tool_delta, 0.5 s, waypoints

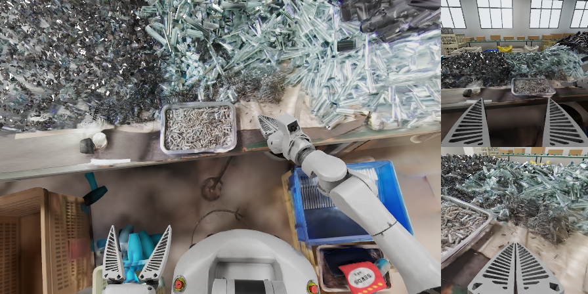R 122 804 352, -40 57 71, 87 0 49, 0. L -200 612 -14, -1 36 93, 100 1 0, 119. Camera 796, -2 95 30, 100 2 0

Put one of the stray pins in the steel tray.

R519494484500499500500
